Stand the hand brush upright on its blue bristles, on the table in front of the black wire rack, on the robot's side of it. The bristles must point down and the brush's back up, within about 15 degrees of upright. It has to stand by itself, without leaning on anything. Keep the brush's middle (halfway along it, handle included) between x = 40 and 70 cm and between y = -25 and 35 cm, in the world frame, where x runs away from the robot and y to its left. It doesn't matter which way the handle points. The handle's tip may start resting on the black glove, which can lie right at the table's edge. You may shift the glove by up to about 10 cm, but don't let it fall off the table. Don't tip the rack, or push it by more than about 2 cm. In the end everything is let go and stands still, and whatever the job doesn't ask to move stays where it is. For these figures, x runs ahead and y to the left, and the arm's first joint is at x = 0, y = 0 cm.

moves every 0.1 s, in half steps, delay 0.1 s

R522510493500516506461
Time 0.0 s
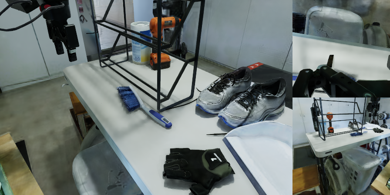C532 R439557395499600497432502573089e354473314

R547518484502530512461
R567528477501544518464
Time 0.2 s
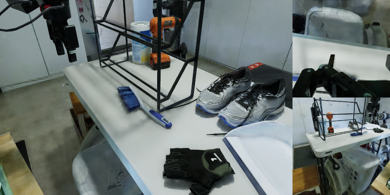C532 R439558394499600497434501575080e355472314

R581530475503550522474
R587528480503552522484
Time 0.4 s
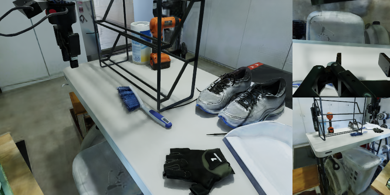C532 R443560391494600498442498581061e357471316

R589526482503554522494
R589526482501554522500
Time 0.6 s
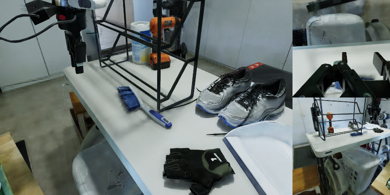C532 R448563388489599500453495588049e361470320

R589526482501554524500
R587526480501554524500
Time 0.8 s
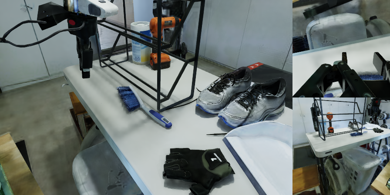C532 R454565386484599502465492593049e366469323

R587524480501554524500
R585524477501554524500
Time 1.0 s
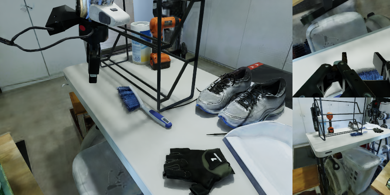C532 R460568384479598506478490597049e372469327

R583522477501552526500
R583520479501552526500
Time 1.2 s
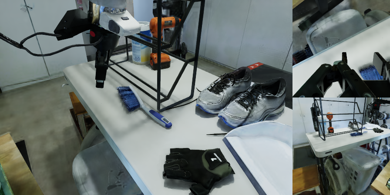C532 R466571382476597510492488599049e378469330

R585520481501552528500
R587522484501552528500
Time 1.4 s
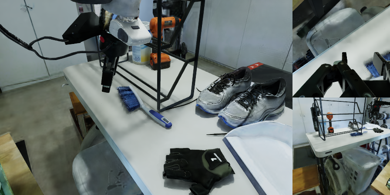C532 R471573379472595514505487599049e383469333

R589522486501552528500
R590524490501552526500
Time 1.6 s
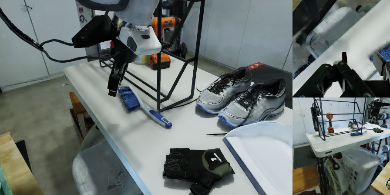C532 R477575378469593519519487597049e390470335

R592524494499552526500
R594522500501552526500
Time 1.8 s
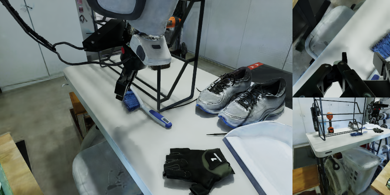C532 R483577376466591523532488594049e396472338

R598522504501552528500
R596520508501548526500
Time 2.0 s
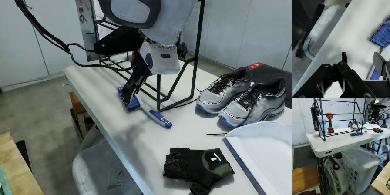C532 R489580376465589528545490589049e403474340

R588518510501542524500
R576516509501536522500
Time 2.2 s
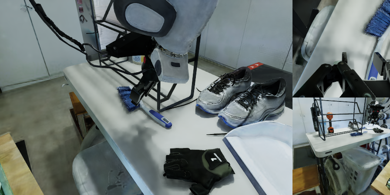C532 R495582376464587533556492582049e409477342

R554506508501524516500
R546502508501520514500
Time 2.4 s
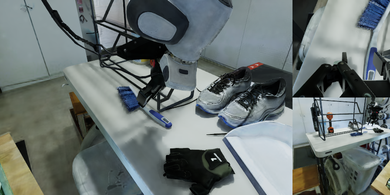C532 R500584376464586536563494577049e414480343

R540496510502518512500
R538494510502518512500
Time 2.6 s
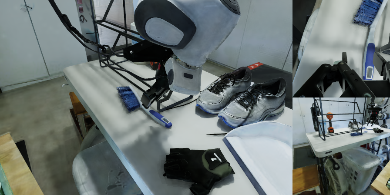C532 R502585377463585538567495575049e417482344

R534494507502516510500
R532496505502516510500
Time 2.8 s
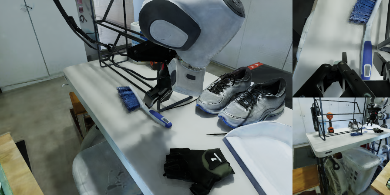C532 R504585377463584540569496572049e418483345

R528496505502514510500
R528496505502514510500
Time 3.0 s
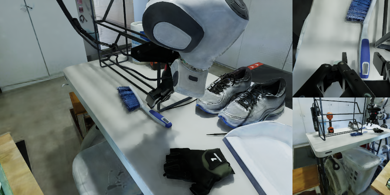C532 R506586378464584541572497570049e420484345

R528496505502514510500
R522494505502510508500
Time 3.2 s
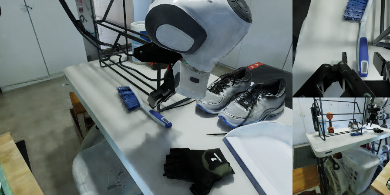C532 R508586378464583542574498567049e421485345

R516492503502506506500
R512490502502504506500
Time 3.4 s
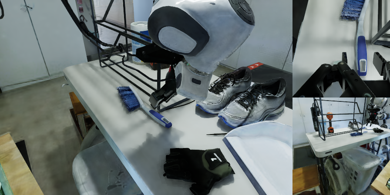C532 R509587378464583542575499566049e422486345

R510488502502504506500
R508486502502504506500
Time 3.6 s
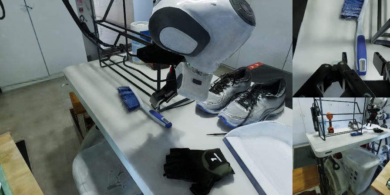C532 R509587378464583542575499566049e422486345

R508488502502504506500
R508490500
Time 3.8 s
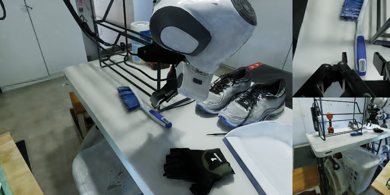C532 R509586378463583543576500565049e423487345

R506496500
hold
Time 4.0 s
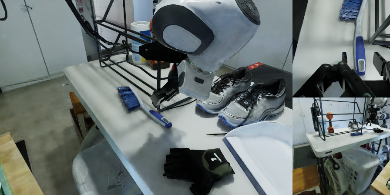C532 R510586378463582543576500565049e423487345

hold
hold
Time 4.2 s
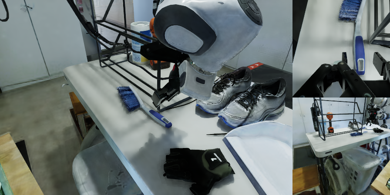C532 R510586378462582544576501565049e424488345

hold
hold
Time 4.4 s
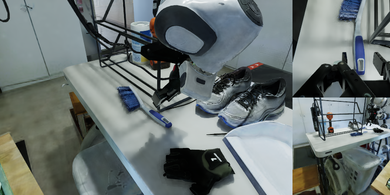C532 R510586378462582544576501565049e424488345

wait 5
R499524516
R501550532502502500500
R501560536
R499576536
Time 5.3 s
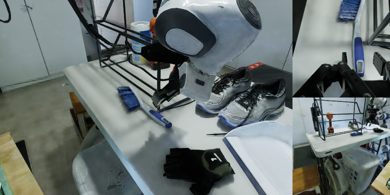C532 R510588380462581545577501564049e425489346

R497578532
R493574526
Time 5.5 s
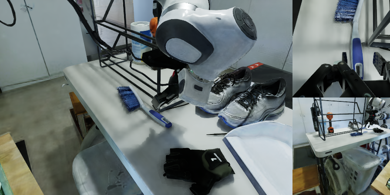C532 R510592383461581545577501564049e427490347

R493564522
R496544512
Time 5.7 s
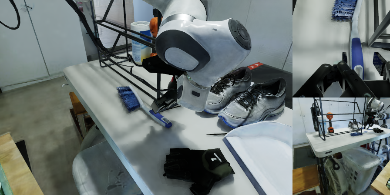C532 R509597385461580545577502564049e428492348

R496536510502498494500
R494532508502498494500
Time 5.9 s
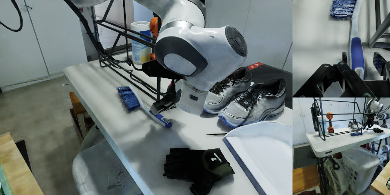C532 R509600386461580545577503563049e429493349

R494532506502498494500
R492532506502498494500
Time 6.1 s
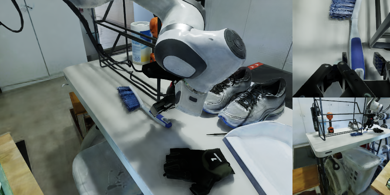C532 R509601386461580545578503563049e429493349

R492534506502496492500
R494534506502496492500
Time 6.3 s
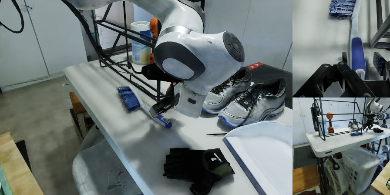C532 R508603387461580545578503563049e429493349

R492534506500496492500
R494528506500496494500
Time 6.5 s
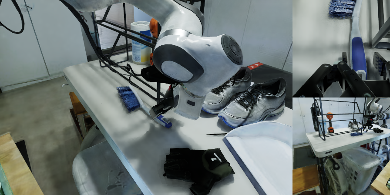C532 R508604387461580545578503563049e429494350

R496522504500496494500
R498518502502498492500
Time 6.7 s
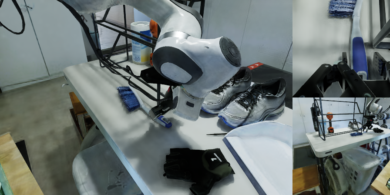C532 R508605388460580545578503563049e429494350

R498516502502498492500
R498514500502498492500
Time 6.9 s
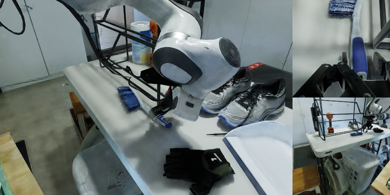C532 R508606388461580545578503563049e430494350

R496514500500496494500
R496510500500496494500
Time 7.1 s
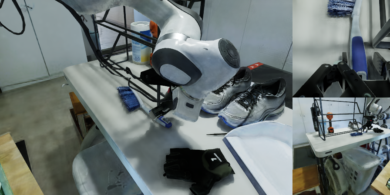C532 R508607388461580545578502563049e430494350

R496504502
hold
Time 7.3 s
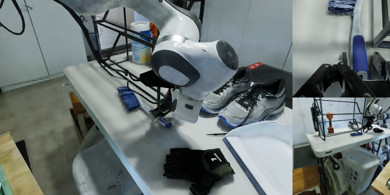C532 R508608388462581545577501564049e429494350

R496496500
R496494500
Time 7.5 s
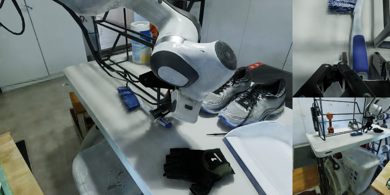C532 R508608388462581545577500564049e429494350

R498492498
R498494498
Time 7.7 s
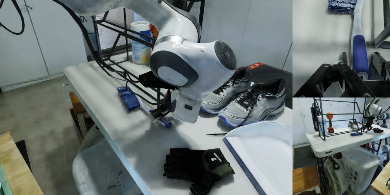C532 R508608388463581545577500564049e429494350

R498496498
hold
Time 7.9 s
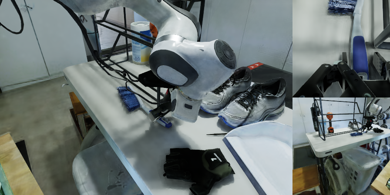C532 R508608388463581545577500564049e429493350

hold
hold
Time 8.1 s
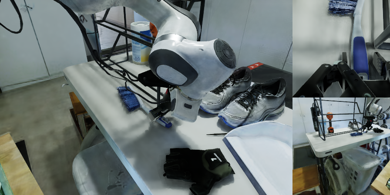C532 R507607388463581545577500564049e429493350

hold
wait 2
R502502500500500500488
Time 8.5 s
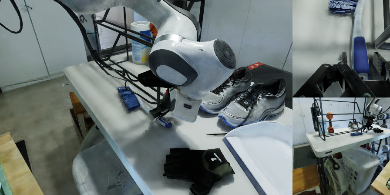C532 R507607388463581545577500564049e429493350

R502504500500500500488
R502504500500500502460
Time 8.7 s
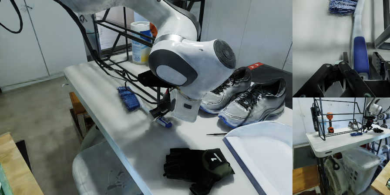C532 R507607388463581545577500564042e429493350

R500504500500500502463
R500504500500500502464
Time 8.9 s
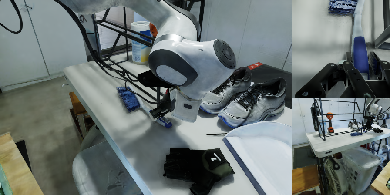C532 R507607388463581545577500564031e429493350

R500504500500500502473
R500504500500500502473
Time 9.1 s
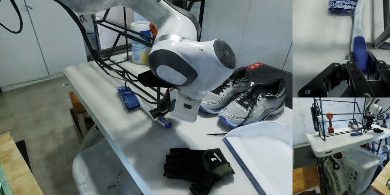C532 R507607388463581545577500564027e429493350

R500504500500500502473
R500504500
R500504500
R502504500
R502504500
R488492490504500492490
R475482479511498484490
R467468473519496471490
R459454470526496459490
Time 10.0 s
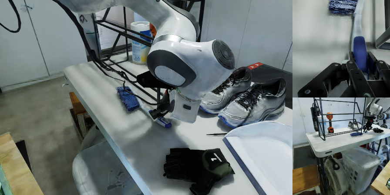C532 R507607387465581546576496565027e427492349

R459438478530496451490
R456426488530494449490
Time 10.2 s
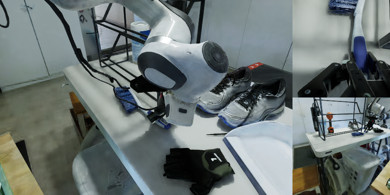C532 R506606385471581551574486566027e424488347

R456422498532494447490
R458424502532494447490
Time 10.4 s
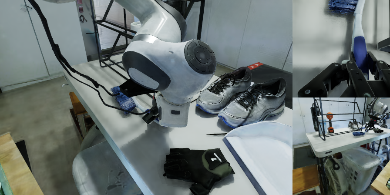C532 R504602384480580556570472565027e418483344

R460432502532496447490
R460440498530496447490
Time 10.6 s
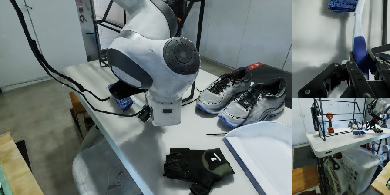C532 R502598384488577562565458564027e412479342

R462448496530496447490
R464452495530496447490
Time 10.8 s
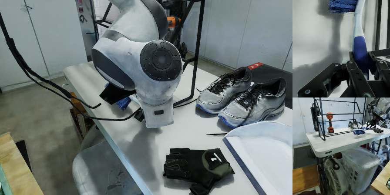C532 R501595385496573568558446561027e407476339

R466456495528496447490
R468458495528496447490
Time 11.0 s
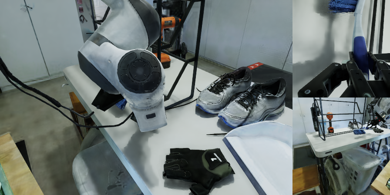C532 R499592385504567574550435557027e403474337

R468460495528496447490
R470462495528496447490
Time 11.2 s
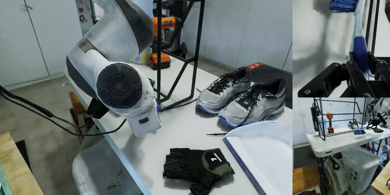C532 R497591385510561579540425553027e400473336

R468462497530496449490
R470462495532496449490
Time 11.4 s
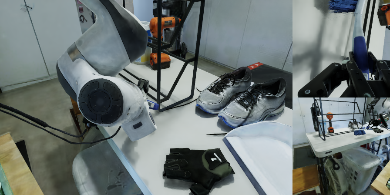C532 R495590385516554583529418548027e399473335

R472464495532496447490
R474466493532496447490
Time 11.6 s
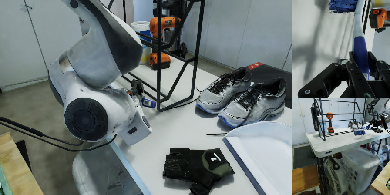C532 R493589385520545587518411542027e398472334

R478474493532496447490
R484484491532498447490
